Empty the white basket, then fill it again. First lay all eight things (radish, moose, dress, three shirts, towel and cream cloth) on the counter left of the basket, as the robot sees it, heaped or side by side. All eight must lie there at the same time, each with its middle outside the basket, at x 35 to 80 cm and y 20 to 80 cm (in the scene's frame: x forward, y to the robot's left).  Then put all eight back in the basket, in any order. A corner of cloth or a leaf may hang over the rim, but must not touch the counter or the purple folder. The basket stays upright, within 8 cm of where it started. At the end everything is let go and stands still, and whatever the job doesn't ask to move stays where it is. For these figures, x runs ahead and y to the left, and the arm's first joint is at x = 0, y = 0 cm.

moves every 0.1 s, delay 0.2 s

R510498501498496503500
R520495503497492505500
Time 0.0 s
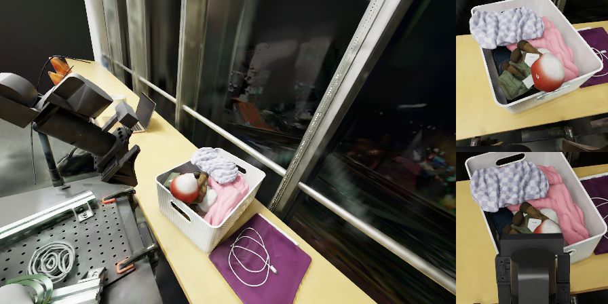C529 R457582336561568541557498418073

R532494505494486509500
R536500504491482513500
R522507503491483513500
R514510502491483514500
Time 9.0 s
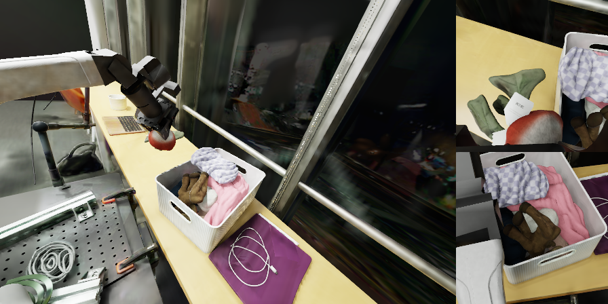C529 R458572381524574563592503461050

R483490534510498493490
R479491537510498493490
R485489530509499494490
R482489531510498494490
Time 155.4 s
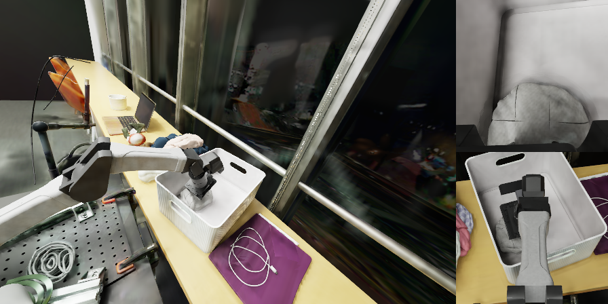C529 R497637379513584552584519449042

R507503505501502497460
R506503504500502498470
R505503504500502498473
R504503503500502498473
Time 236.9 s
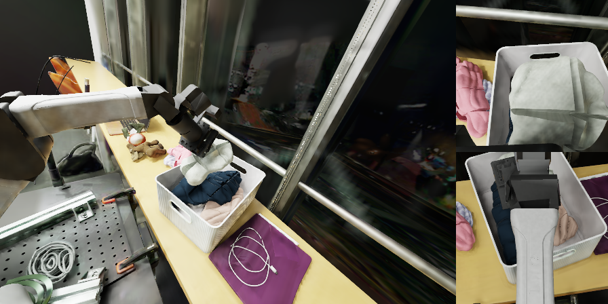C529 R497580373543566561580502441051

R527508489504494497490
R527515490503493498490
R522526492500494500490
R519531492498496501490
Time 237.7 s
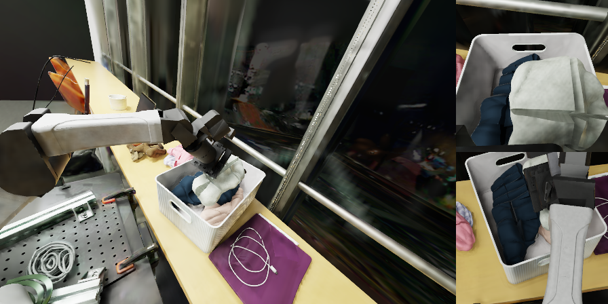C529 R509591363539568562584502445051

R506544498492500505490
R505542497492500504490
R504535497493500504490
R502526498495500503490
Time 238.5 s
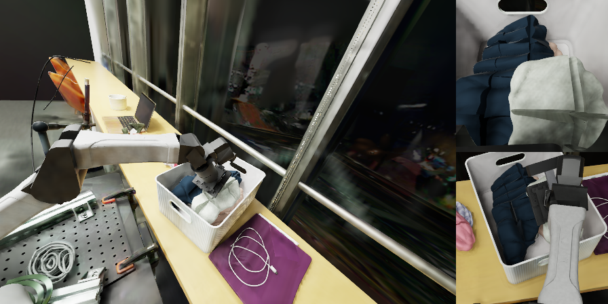C529 R511612361532578553584502446051

R503516501
R503515501498500501490
R503515501
R504515502498500501490
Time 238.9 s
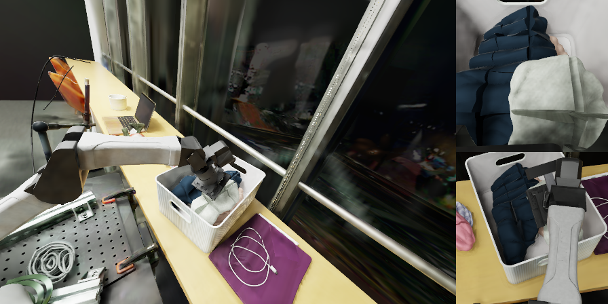C529 R511615361531580551584502445051

R504510502
R504506502
R504501501
R504497502
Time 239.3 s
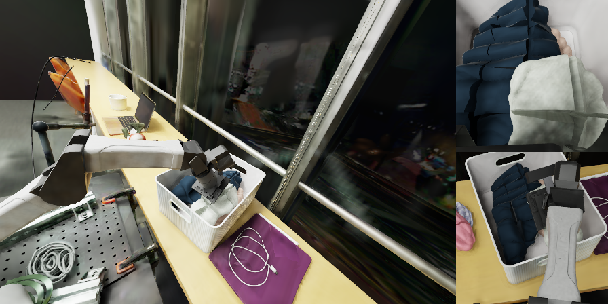C529 R511619361530582549584502445051

R504497502
R504498501
R502500501
hold
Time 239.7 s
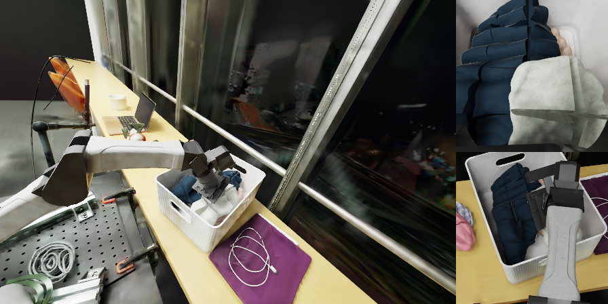C529 R511619361530582549584502445051

hold
hold
hold
hold
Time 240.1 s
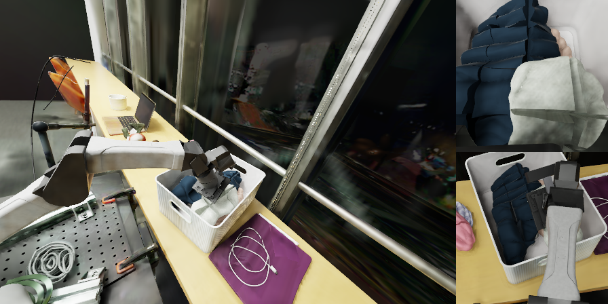C529 R511619361530582549584502445051

R501498500
R501498500
R501506501
R501513500
R501514500501500499515
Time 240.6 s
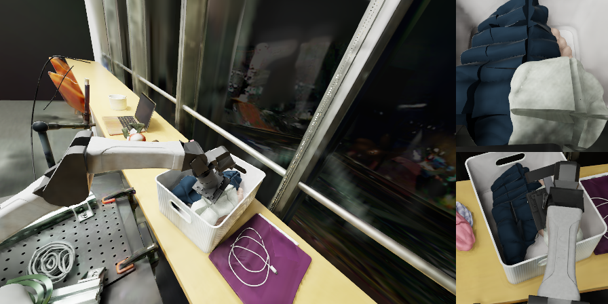C529 R512620361530582549584502445051

R499511499500499500515
R500501500501499499515
R502494501
R500495501
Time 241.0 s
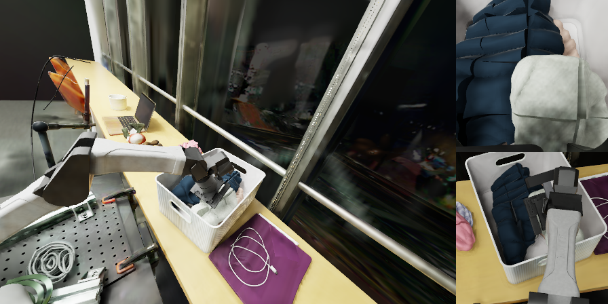C529 R511624361529582549584502446066

R499495500
R498496500
R497496499
R497478500502500499500
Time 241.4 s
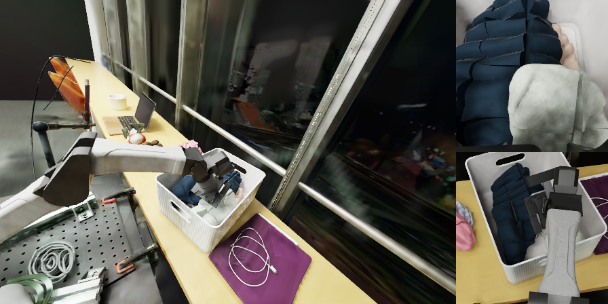C529 R512624361530582549584501446066

R498462501504500498500
R499437501508500494500
R500418502513500492500
R496409505515500490500
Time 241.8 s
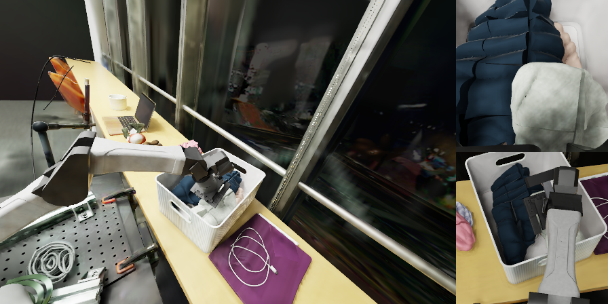C529 R512622362530581550584502446066

R495408506516501490500
R486434514512501495500
R478459523507501499500
R471481530503500502500
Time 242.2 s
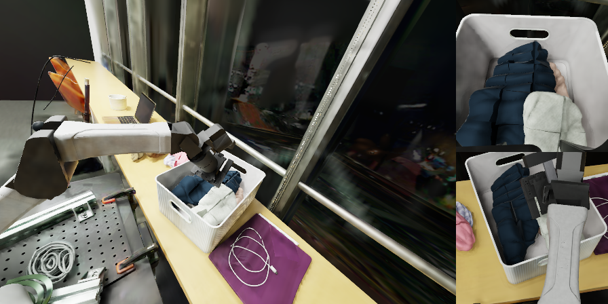C529 R511597364538570561585499448066

R476494526501500504500
R474497527499501503500
R476496523498503503500
R474495524498504502500
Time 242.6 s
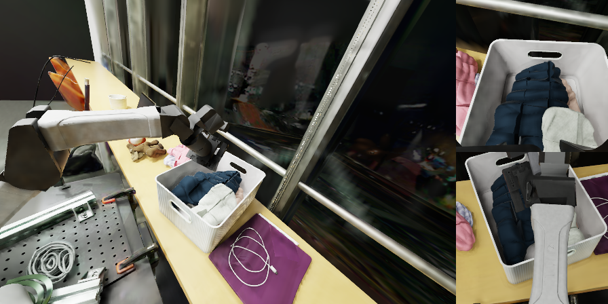C529 R504590374536566566587501451066

R481494515498505502500
R478494519498504502500
R476495521498504501500
R473495525498503501500
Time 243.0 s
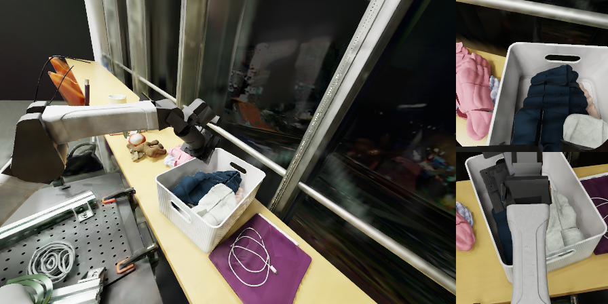C529 R497589382535567565588501452066

R479494519499503501500
R478495521500503501495
R479496521500504500495
R477497525500504500500
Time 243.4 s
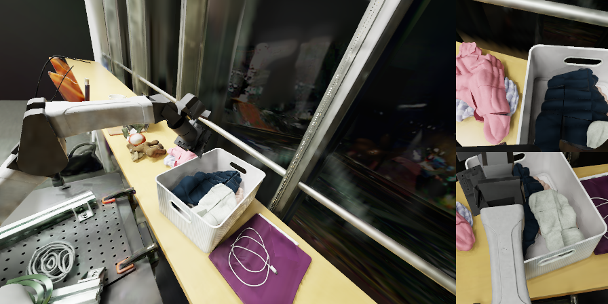C529 R488590392533569565589501454065

R484497518500505499500
R481500523500504499500
R481503525501504499500
R479506529501504500500
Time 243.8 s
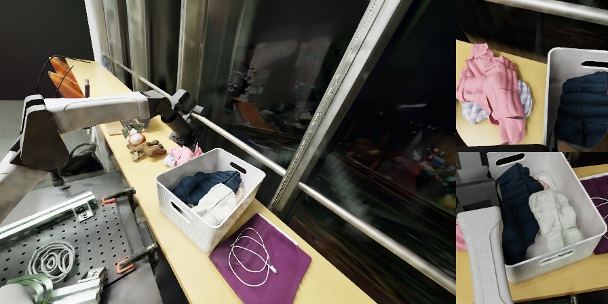C529 R480590399532569565589501455060

R485507522500504500500
R484510524500503500500
R484515527500503500500
R482519532501503500500
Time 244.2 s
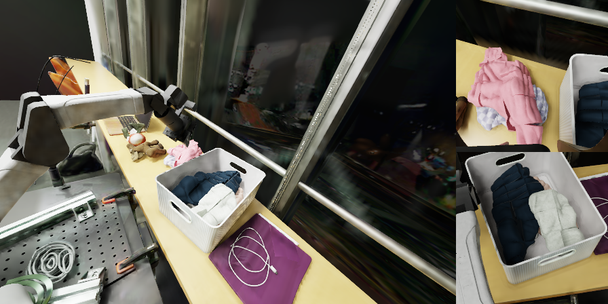C529 R471590408532568566590501456060

R489521525500504500500
R486525528500504501500
R485528528499504501500
R485531528499504501500
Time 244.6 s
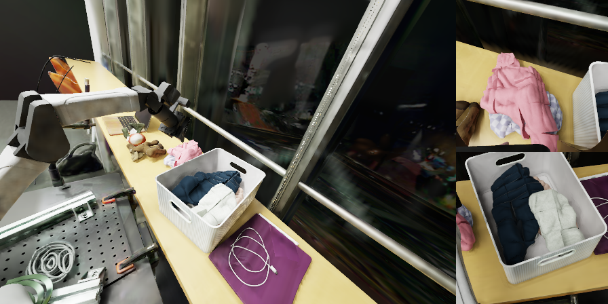C529 R465590416532566568590501457060

R486530526499503501500
R493523518499504501500
R497520515499504500500
R499519513499504500500
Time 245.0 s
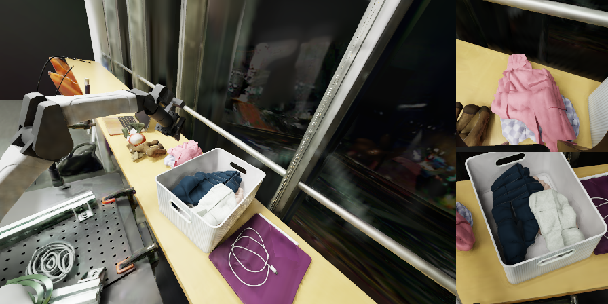C529 R458594424531565569591501458060

R499518514500504500500
R500516513500504500500
R498514513501503500500
R497514513
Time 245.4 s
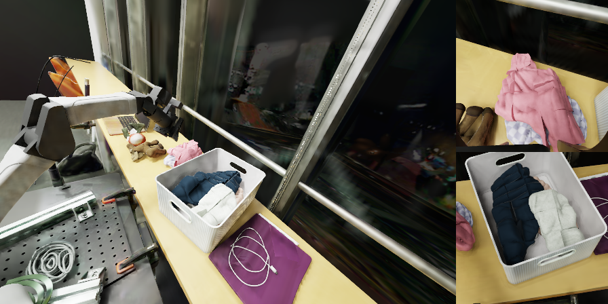C529 R456596426532565569590500457060

R497515513
R498518511499503501500
R499519510499503501500
R501516508499503501500
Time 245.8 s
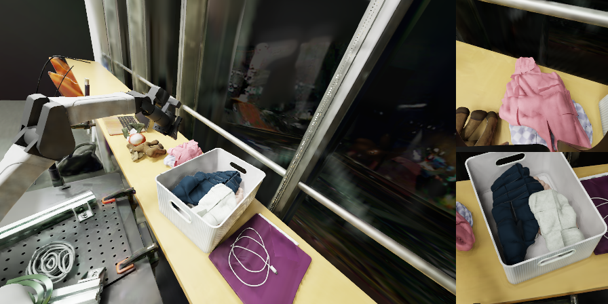C529 R454596429532563570591500458060

R503513506499504500500
R504512505499504500500
R504512505499503500500
R503512505499503501500
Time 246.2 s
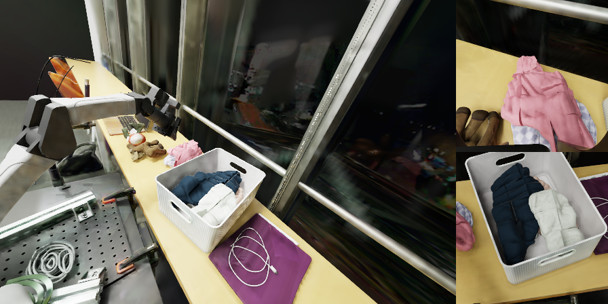C529 R453598430532564570591500458060

R502512504
R501508502
R500503500
R500498500
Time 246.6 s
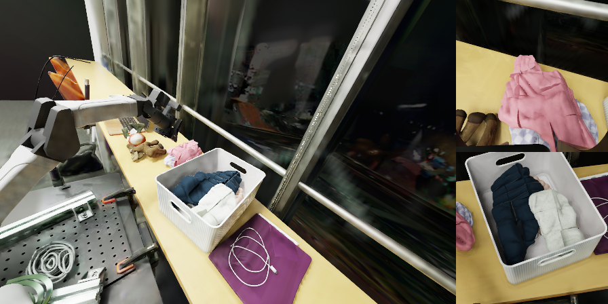C529 R454601431534564569590501456060

R500496499
R500497499
hold
hold
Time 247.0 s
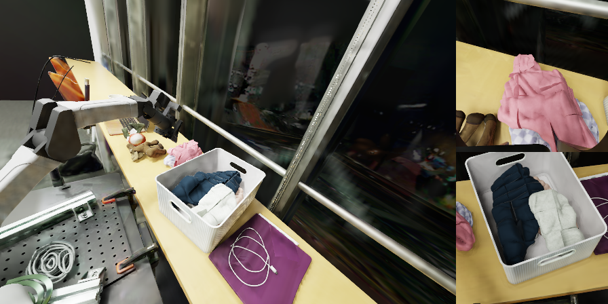C529 R454601432534564569589501455060

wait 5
R503510506502499499500
R507520514505499497500
R512531522507498496500
R515535527509498495500
R517530531511497494500
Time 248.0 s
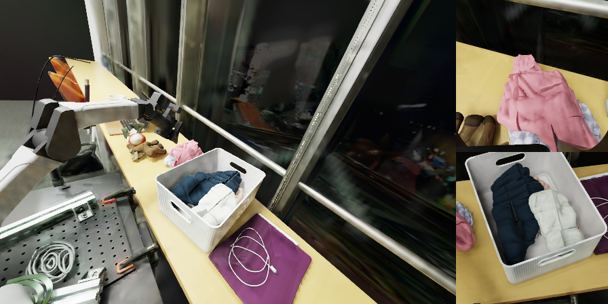C529 R454604433534563569589501455060

R516535532511497494500
R515539532510496495500
R512531523508497496500
R510528518506497497500
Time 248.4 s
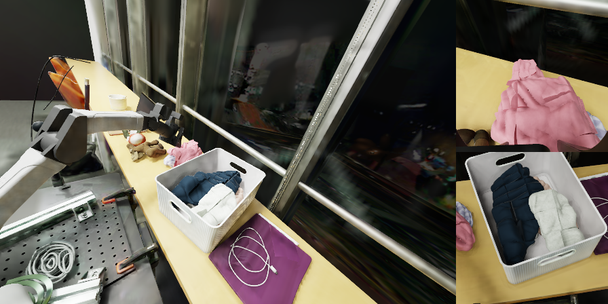C529 R458613441536556575590501456060

R510521515505498497500
R510520516505498497500
R511525515504499498500
R510527514503499498500
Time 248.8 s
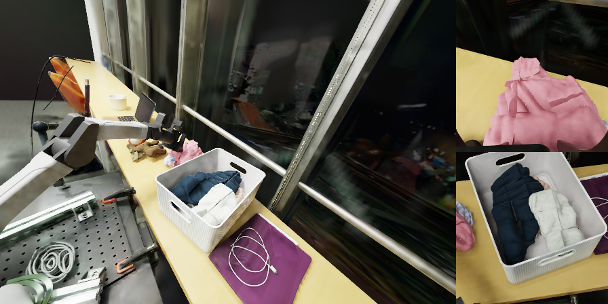C529 R459622445536552577590501457060

R509527513503499498500
R508521509502499498500
R506516506
R505513503500499499460
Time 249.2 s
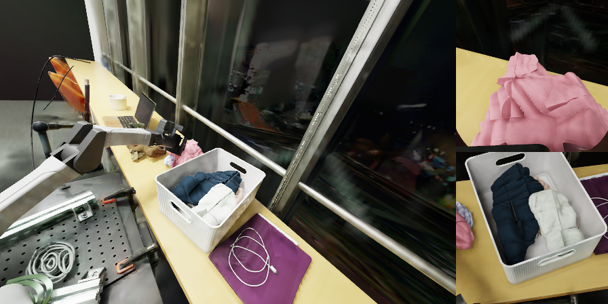C529 R461629449537550579590501457060

R504512502500499499460
R504511502500499499460
R504510501500499499460
R504510501500499499460
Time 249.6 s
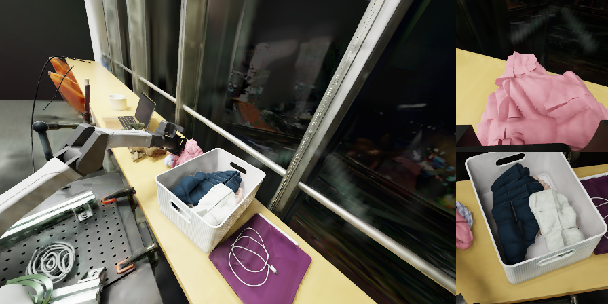C529 R462630450537549579590501457045

R504509501500499500460
R502494498
R500480495500499500490
R499459491501500500490
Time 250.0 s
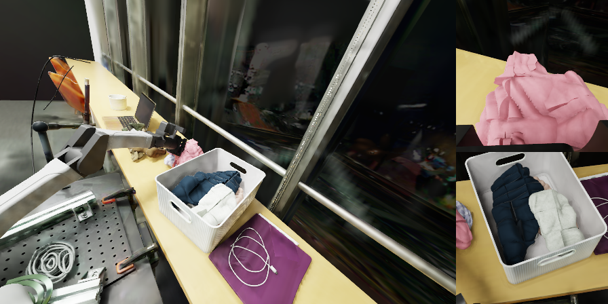C529 R462631451537548580591500458044

R497438488502500499490
R496424487503500499490
R498429490505500498490
R498428491506500498490
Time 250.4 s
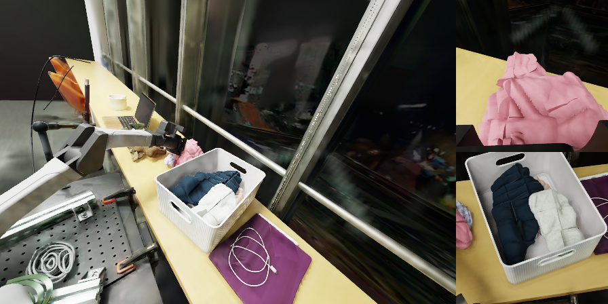C529 R462628450536549579591500459044

R498447492504500498490
R497462493
R497469494
R497470495
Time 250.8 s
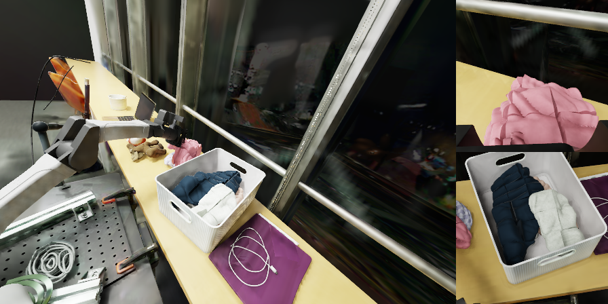C529 R462615449537546581591500458044

R497468496503500499490
R498467497504500499490
R498468497504500499490
R499472498504500499490
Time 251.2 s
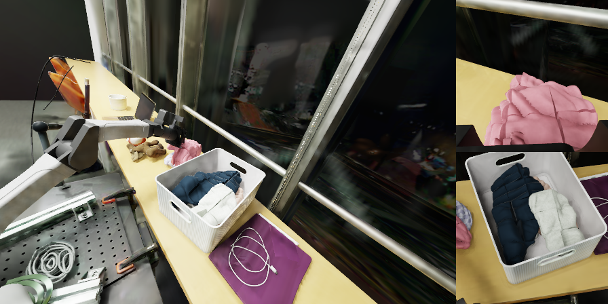C529 R462615448537548580591500458044

R499483499
hold
R500511500
R500516500
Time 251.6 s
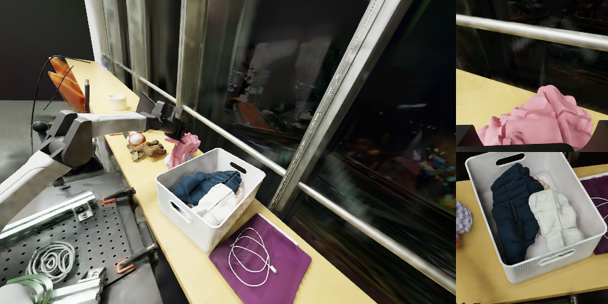C529 R461604448537543582591500459044

R500513500
R501512501
R501510501
R501507501
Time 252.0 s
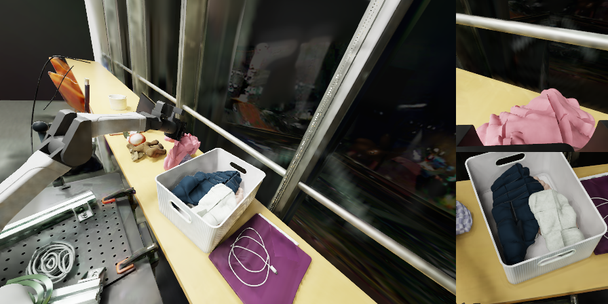C529 R461605447537544582591500459044

R501507501
R501507501
R501507501
R501506501
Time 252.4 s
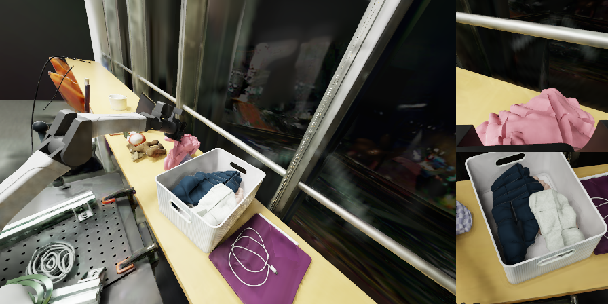C529 R461606447537544582591500459044

R501504501
hold
R501497501
R501496501
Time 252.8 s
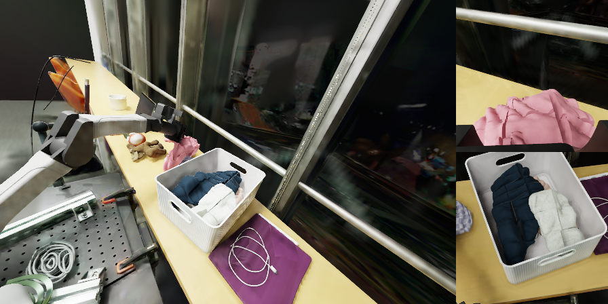C529 R461608447537545581591500459044

R501497501
R501497501
R500497501
R500497501
R500497501
R500497501
R504482497502501499490
R507467492504501498490
R511446486506503497490
R514426481509504495490
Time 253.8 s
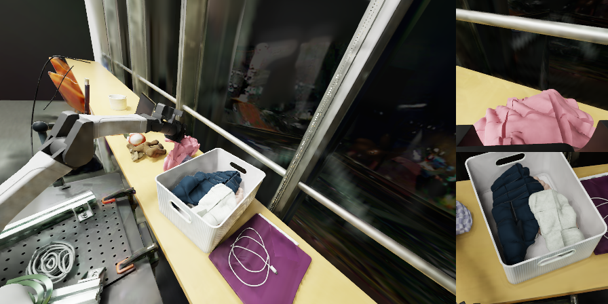C529 R462608447537544582591500458044

R510428483509503495490
R509412481512503494490
R503430485509502495490
R504428483510502495490
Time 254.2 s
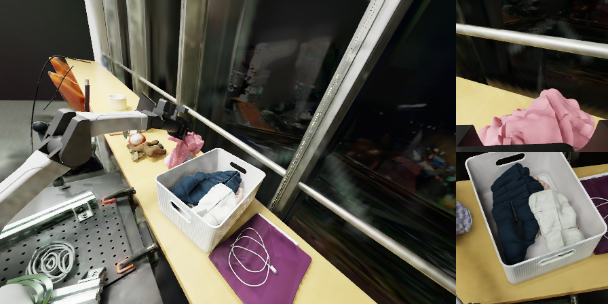C529 R466598444541540582590500456044

R508425479511503494490
R513414474513504493490
R510423477512503493490
R515420470512503493490
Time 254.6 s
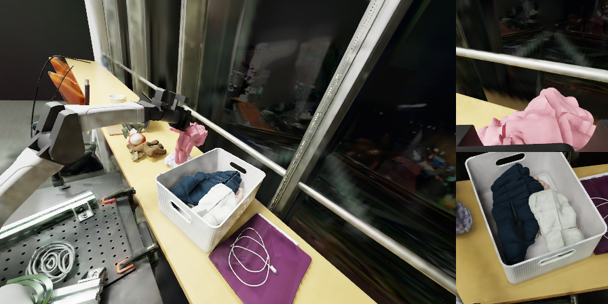C529 R469584441544532584589500453044

R518420464512503493490
R512435471509502494490
R514443468507502495490
R513451467505501496490
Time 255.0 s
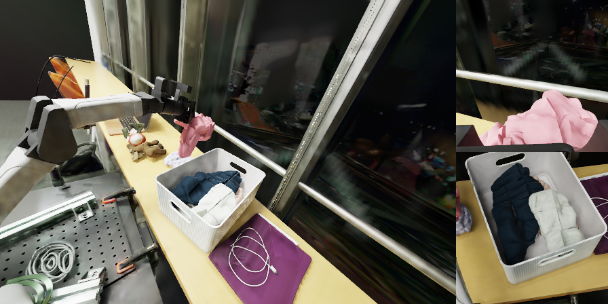C529 R477569434549524584586501449044

R513456463503501497490
R508461468503500498490
R510465465501500498490
R510470463500500499490
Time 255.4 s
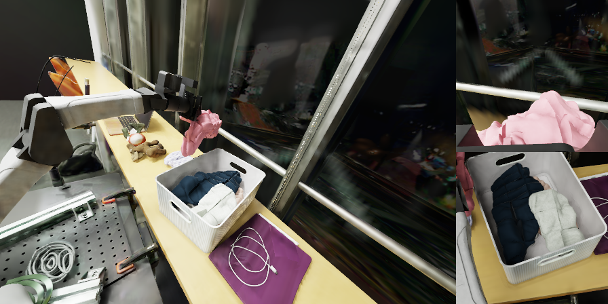C529 R485562426552520583584501446044

R513475459498500500490
R508477465
R509478464498500499490
R508476464
